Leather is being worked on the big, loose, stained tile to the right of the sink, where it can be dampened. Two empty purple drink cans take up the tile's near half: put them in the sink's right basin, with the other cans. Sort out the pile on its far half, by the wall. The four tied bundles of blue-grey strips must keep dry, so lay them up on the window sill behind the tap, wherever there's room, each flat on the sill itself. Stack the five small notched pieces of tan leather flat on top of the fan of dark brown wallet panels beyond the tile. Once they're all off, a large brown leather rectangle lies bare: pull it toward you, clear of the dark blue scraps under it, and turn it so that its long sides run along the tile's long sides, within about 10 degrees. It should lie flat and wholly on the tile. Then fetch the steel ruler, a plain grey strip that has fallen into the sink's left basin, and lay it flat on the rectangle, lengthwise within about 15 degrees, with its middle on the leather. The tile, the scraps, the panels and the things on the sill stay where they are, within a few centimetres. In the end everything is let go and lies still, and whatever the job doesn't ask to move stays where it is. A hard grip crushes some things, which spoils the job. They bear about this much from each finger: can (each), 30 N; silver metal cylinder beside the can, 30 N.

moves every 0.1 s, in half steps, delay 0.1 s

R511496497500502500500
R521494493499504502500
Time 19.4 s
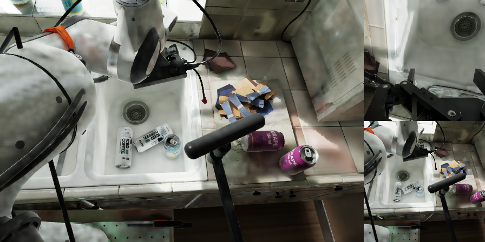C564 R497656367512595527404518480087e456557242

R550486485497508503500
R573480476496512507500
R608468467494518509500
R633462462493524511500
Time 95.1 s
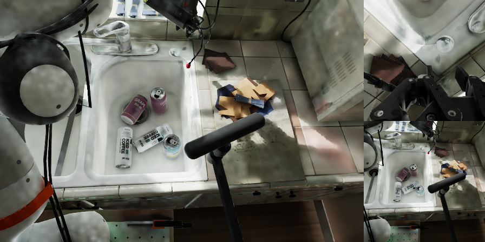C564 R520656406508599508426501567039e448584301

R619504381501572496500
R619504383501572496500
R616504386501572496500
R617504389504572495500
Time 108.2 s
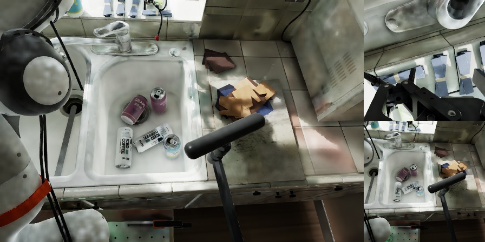C564 R475652427494599515403491524085e441587304

R627510360485568508500
R623518359486568506500
R619522358486566505500
R616528355487566503500
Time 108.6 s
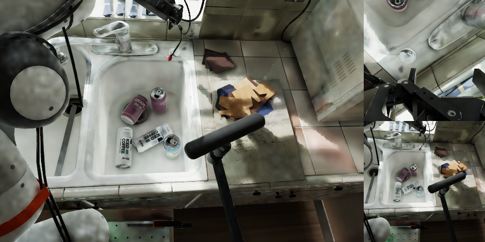C564 R499653410495599512418489556085e445580298

R612530354487566503500
R610530356489566503500
R607532357489566503500
R607532359489566501500
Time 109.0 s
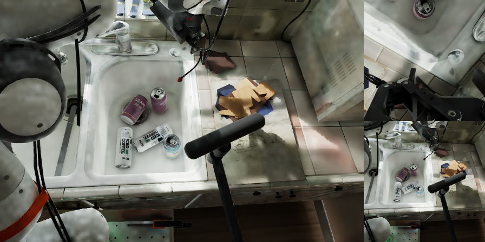C564 R521656392498600508441492581085e447576294

R606532361489566501500
R602532368491562502500
R598530375491560502500
R590528390492554500500
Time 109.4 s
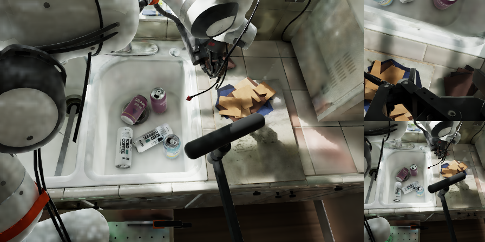C564 R540660373501600505471495595085e450575292

R583528402494550500500
R570528418494542500500
R561530428494538500500
R549530443494532498500
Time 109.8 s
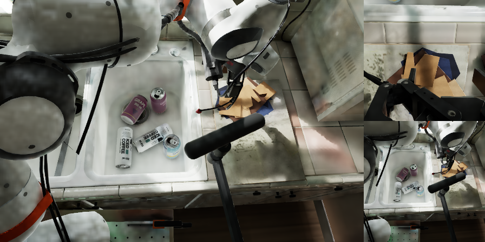C564 R554662358502600504494497600085e454574291

R540532453494528498500
R522536471494520500500
R509538484496514501500
R502532494496508501500
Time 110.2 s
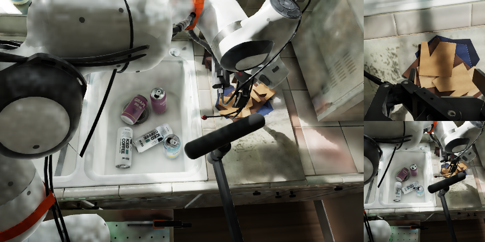C564 R561665352503600502505498600085e456575292

R497526497498506501500
R494522498498506501500
R494518498499506502500
R492516498499506504500
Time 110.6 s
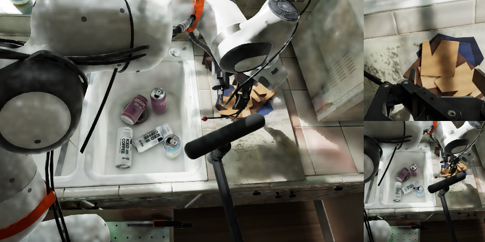C564 R561666352504600501506499600085e456576293

R492516498
R494514498
R497510497
R499506498
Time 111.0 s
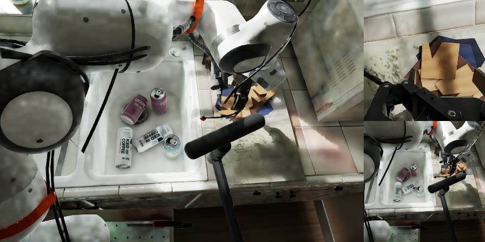C564 R561668352503600500508500600085e456577294

hold
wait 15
R496506501501500496500
R493516502502500494500
R491536504501502490500
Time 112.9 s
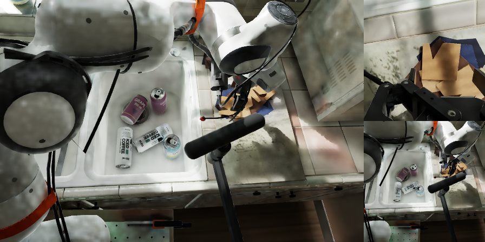C564 R561669352503600500509500600085e457577294

R489556501501504490500
R492564500500504492500
R497564497500502494500
R503554497
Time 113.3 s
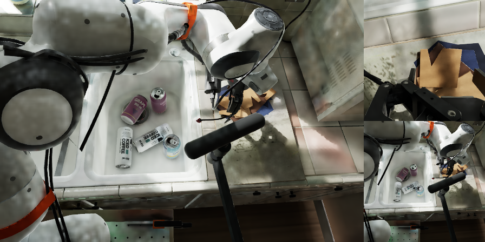C564 R559675353506600500509499600085e455577294

R509548496
R511538497
R513532497
R516524496
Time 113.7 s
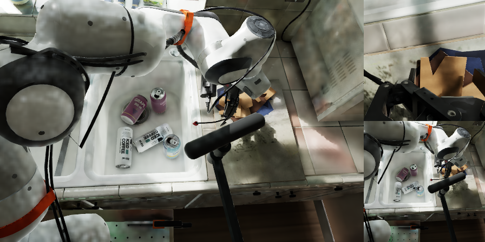C564 R558680353507600500510499600085e454578295

R516520496
R516516496
R516514496
R515514498
R515514498
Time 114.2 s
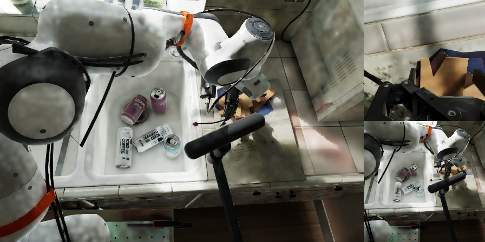C564 R558681353507600500510499599085e454579296

R514514495
R509512496
R505506497
hold
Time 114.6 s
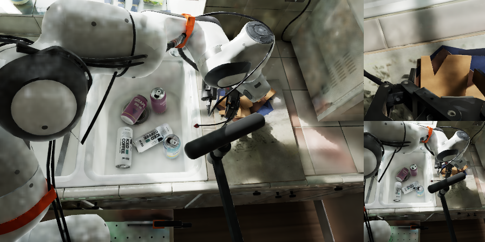C564 R560683352508600500510499599085e455580297

hold
R498494501
R498494501
R498494501
R498494501
R498494501
R498494501
R498494501
R497496503
R495496503
R496498501
R496498501
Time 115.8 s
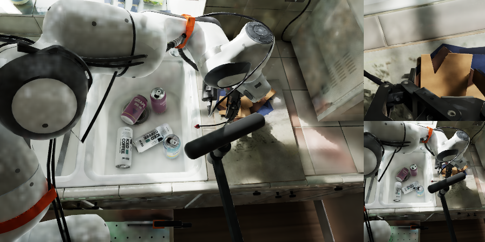C564 R560683352509600500510499599085e454580298

R496498501
R496498501
R496498499
R496500499
R497500497
R497502497
R497502497
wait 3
R499504496
R499506496
R501506496
R501504498
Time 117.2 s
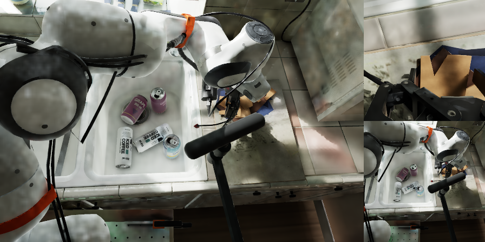C564 R560683352508600500510499599085e454580298

hold
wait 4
R500502500500500500476
R502502501501500498476
R502502501501500498477
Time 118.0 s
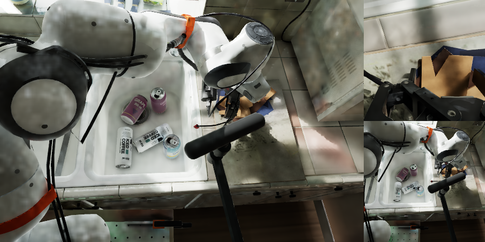C564 R560683352508600500510499599078e454580298

R502502501501500498490
R502502501501500498490
R502502501501500498490
hold
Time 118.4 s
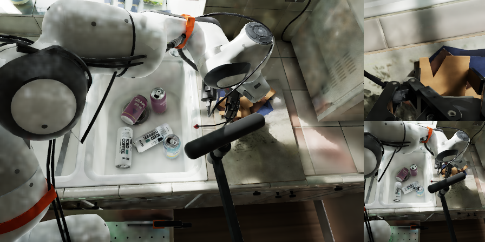C564 R560683352508600500510499599072e454580298

hold
hold
hold
hold
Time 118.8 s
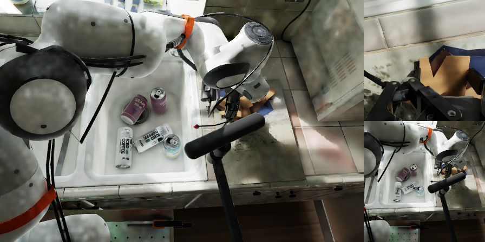C564 R560683352509600500510499599072e454580298

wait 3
R500492500
R500482500
R501466511499496502490
R501452521499492502490
R499442558497480503490
R497438588496470507490
R495438617494460507490
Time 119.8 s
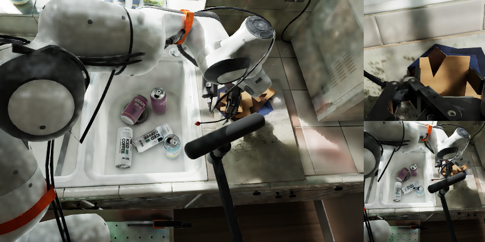C564 R559679357508600503505497600072e454580297

R500446631490456506490
R505460626489456503490
R509474619485456502490
R512490609484460500490
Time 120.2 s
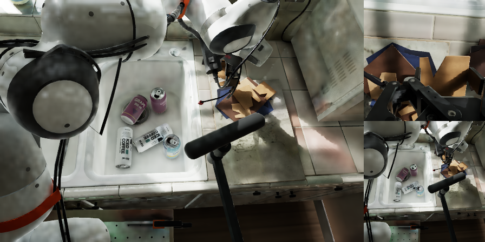C564 R554669377503600507483493598071e459583300

R513500605484462500490
R514518593484466500490
R515532583485468500490
R517552561487472501490
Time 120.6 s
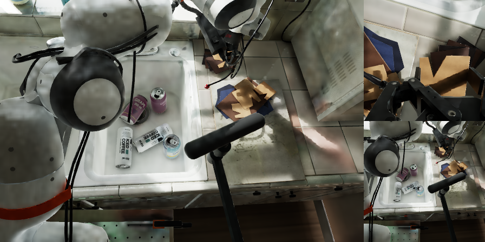C564 R553667393501600505465496594071e466592306

R518568542489474501490
R515572523491480504490
R512570509493484504490
R510558503493490504490
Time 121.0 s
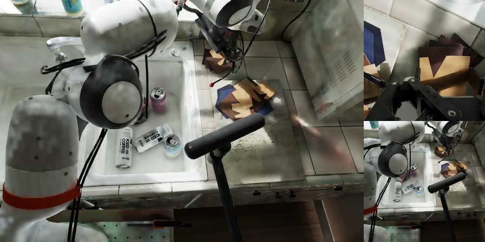C564 R553675399501600503453498588071e472601310

R508548500495494503490
R510536503
R510530501
R509524498
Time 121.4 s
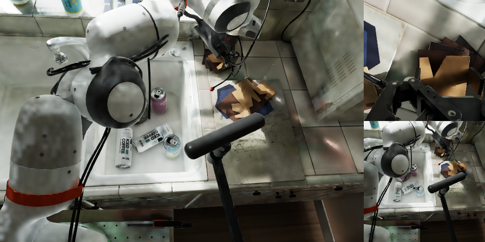C564 R553681400500600501450499587071e472604311

R509520498
R509518498
R509518498
R509518498
R509518498
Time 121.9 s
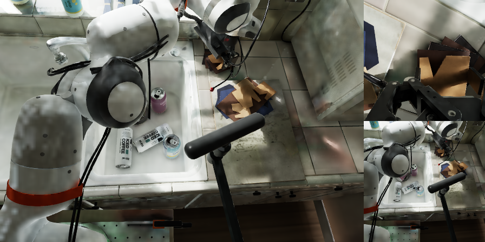C564 R554681400500600501450499587071e473604311

R509516498
R506510500
R502504501
hold
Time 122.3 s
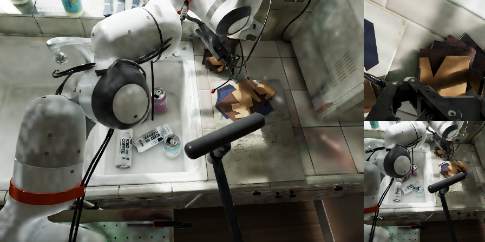C564 R555684400500600501450499587071e474606311

R496496501
R496494499
R499496498
R499498496
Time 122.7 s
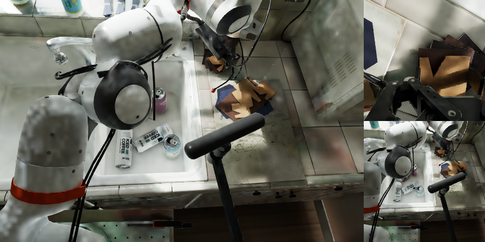C564 R555684400500600500450500586071e475607311

R499500496
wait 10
R498496499
R498496499
R498496499500500500514
R498496499500500500513
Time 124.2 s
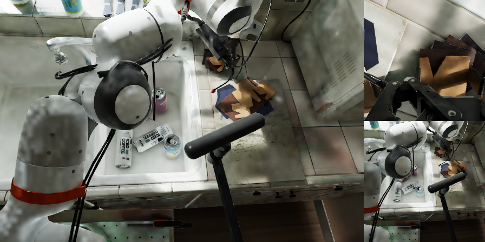C564 R555684400499600500450500587071e475607311

R498488499500500500513
R498478499500500500505
R499458498
R501442496
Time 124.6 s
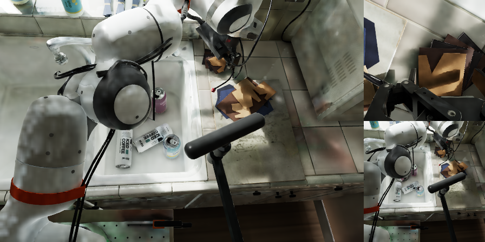C564 R555682400500600501450499587085e475606311

R533440470501494496500
R567444446502488492500
R599456419503480488500
R619466400504476486500
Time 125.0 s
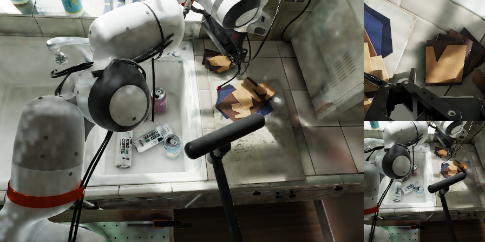C564 R559673396501600503449498586085e475602309

R621474398504474486500
R616478401504474486500
R602478414503476488500
R591478425501478488500
